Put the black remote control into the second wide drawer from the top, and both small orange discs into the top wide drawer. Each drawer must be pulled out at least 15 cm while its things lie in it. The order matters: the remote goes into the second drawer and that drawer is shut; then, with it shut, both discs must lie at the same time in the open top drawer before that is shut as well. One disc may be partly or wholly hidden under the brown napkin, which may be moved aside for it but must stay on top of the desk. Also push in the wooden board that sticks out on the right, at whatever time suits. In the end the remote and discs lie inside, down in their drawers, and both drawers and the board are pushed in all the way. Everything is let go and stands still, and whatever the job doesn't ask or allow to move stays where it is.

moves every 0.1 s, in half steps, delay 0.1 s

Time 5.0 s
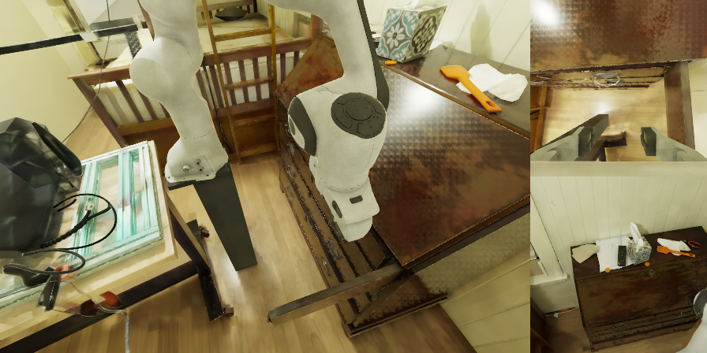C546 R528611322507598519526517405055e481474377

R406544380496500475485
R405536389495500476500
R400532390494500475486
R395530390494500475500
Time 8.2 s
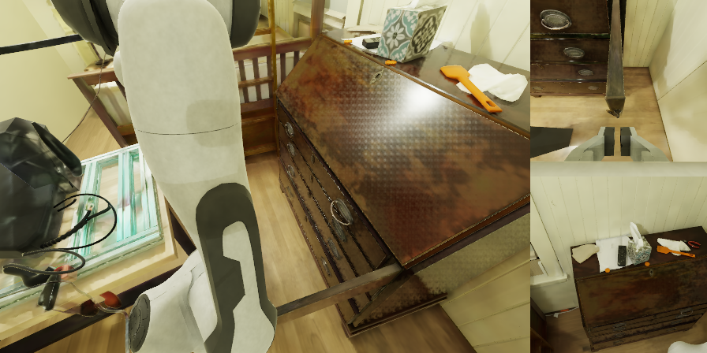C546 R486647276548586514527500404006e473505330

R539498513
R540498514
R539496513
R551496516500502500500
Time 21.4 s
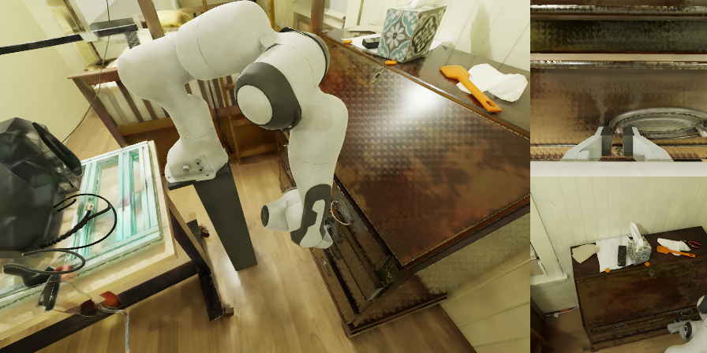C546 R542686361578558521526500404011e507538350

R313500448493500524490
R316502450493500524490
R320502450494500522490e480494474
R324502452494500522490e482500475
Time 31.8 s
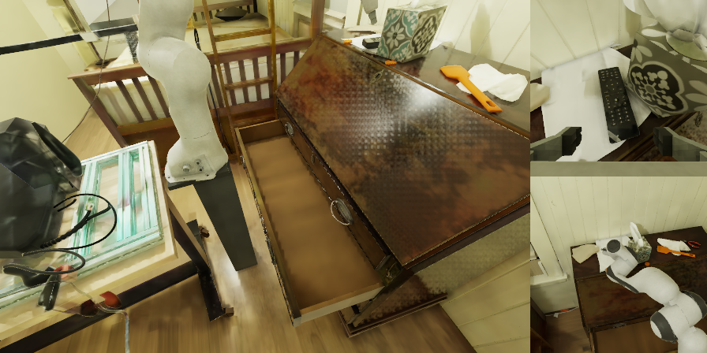C546 R593549480543590489476499403078e476474423

R524568484
R526570487
R523568493
R518562497
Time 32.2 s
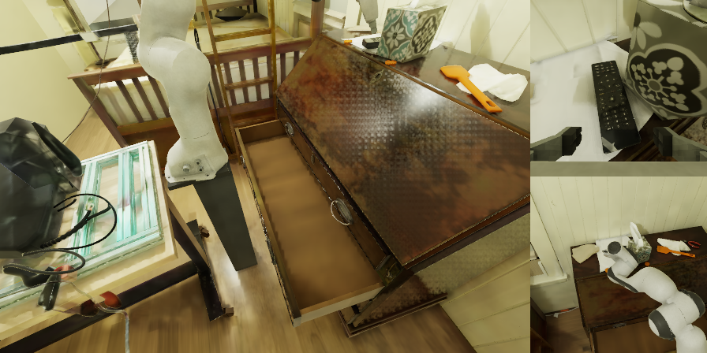C546 R595557478541590487475497403078e478476425

R514558499505498499500
R514544508505498499500
R515532518506500497500
R516520528506500497500
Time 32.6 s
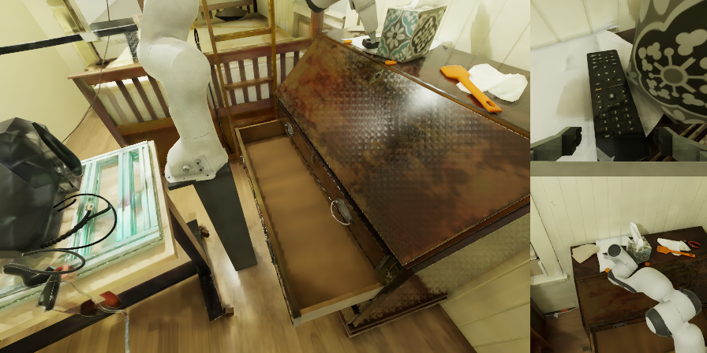C546 R596563478541590487477497403078e480478427

R520512537506500497500
R519508534506500497500
R517508526506500497500
R513510517
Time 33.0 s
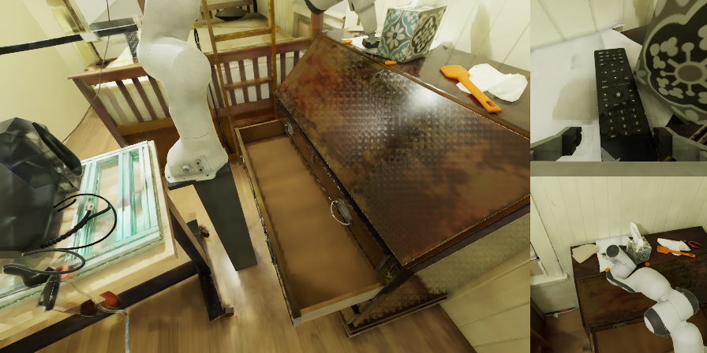C546 R597563482542590488477497403078e481479428

R512510512
R512510512505502499493
R512510512505502499493
R510510511505502499486
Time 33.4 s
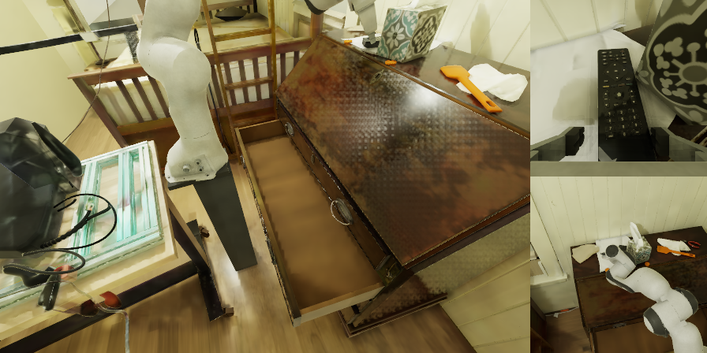C546 R597564482542590488477498403069e481479428

R508508507504502500486
R505504503503500499486
R504502500502500501486
R501502498500500500493
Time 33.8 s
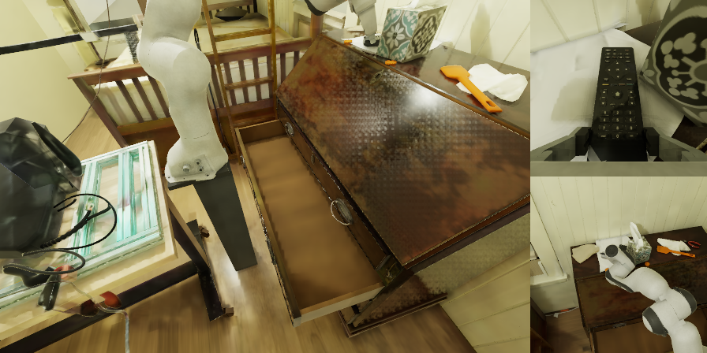C546 R598564483543590489476500403055e482481429

R501502498500500500493
R499502497500500500493
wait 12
R490478501
R482456508
R461430514
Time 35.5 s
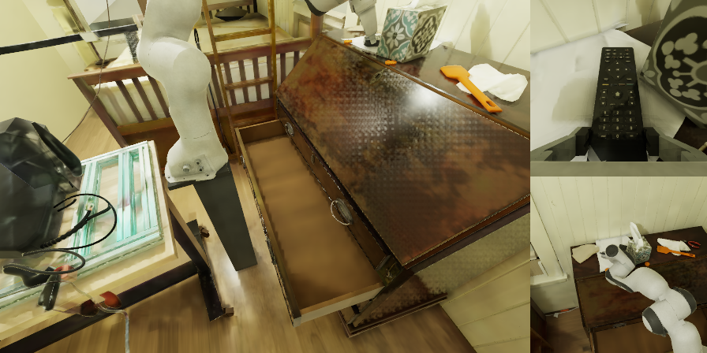C546 R598564483543590490476500403055e481480429

R443402522
R426402524503490506490
R414414519508480510490
R398440516512466514490
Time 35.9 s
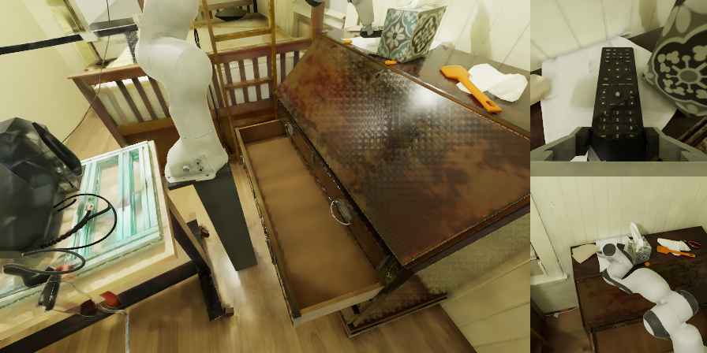C546 R593555489543590493480502402055e477477427

R383462513517456519490
R369474518521446519490
R361478520524442519490
R355478517525440517490
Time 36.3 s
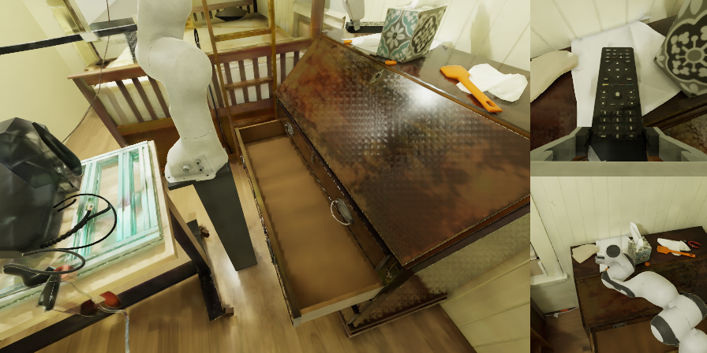C546 R578554493532594510501510401055e470471422

R353478513526440515490
R357480502526440515490
R361482492527440513490
R369488470525440512490
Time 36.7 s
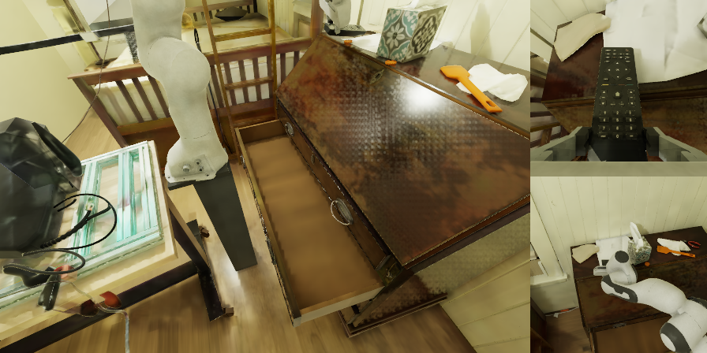C546 R559555496516594530526525407055e463466415

R376492450523442511490
R387504413515456506490
R392512383507470504490
R408518356502482501490
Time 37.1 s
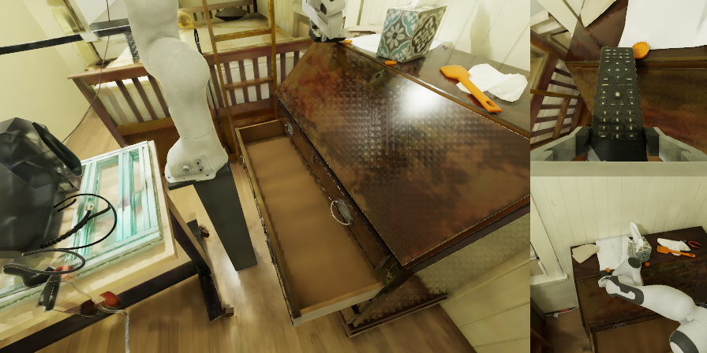C546 R547558490504591540542535416055e457463409

R419522339500488500490
R430528320498490499490
R438530310499490497490
R441532305499492497490
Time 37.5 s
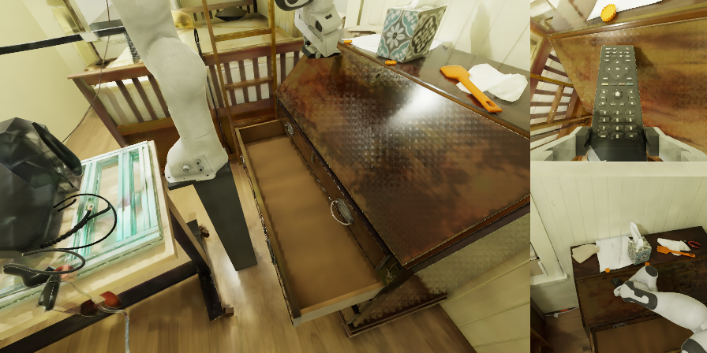C546 R538567463501592539545534418055e447460399

R440532307501492498490
R440534309501492498490
R440534314501490498490
R437542319501490498490
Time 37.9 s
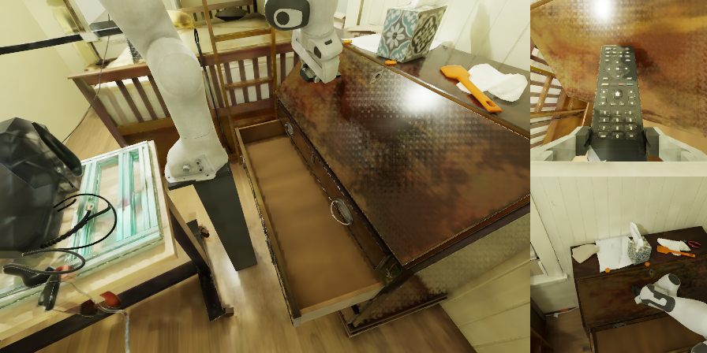C546 R533576433500593538545534417055e441460392

R435550323498488499490
R428566335498492499490
R424578344500498500490e498502471
R427588364501504498490e523502476
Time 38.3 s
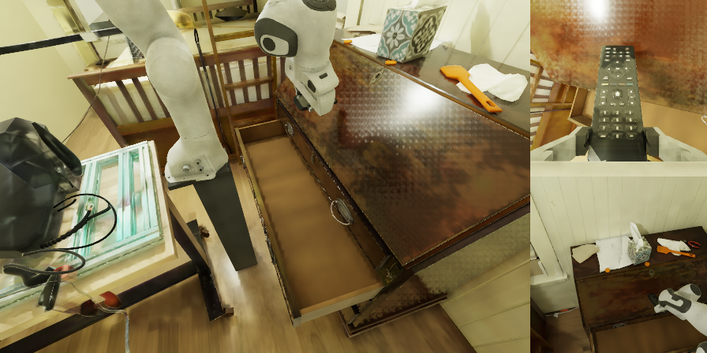C546 R523587406500592538544534417055e439460388

R429596380501506498490
R437596405500506500490
R447592425500506500490
R449600428499508502490
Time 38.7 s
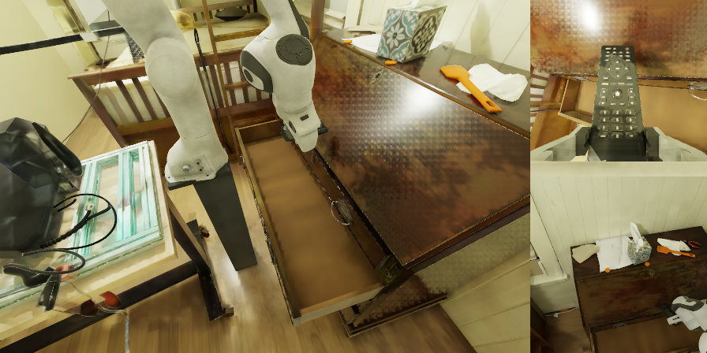C546 R513600390502592540538536415055e445460386

R448612423499508502490
R456634414496508500490
R471650404495506497490
R500666405491494488490
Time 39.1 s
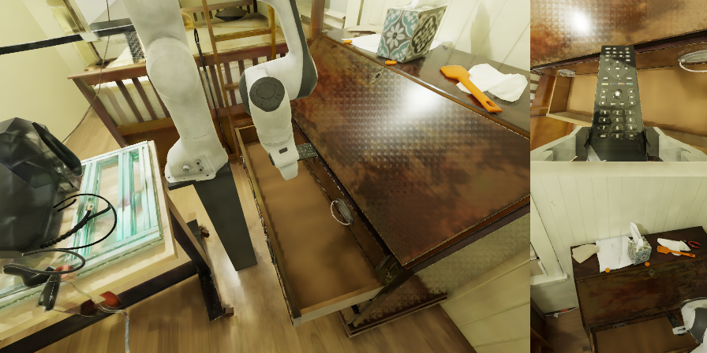C546 R501617377508592538529534411055e470467392

R523676409486486476490
R545684420483478469490
R557686431484476465490
R564684438484476465490
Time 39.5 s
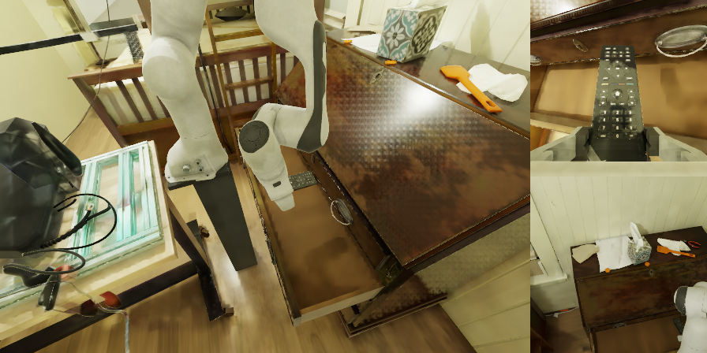C546 R503639363518594529536521409055e498486394

R569682441485476463490
R572678449486478464490
R572672456487478462490
R573658478493484473490
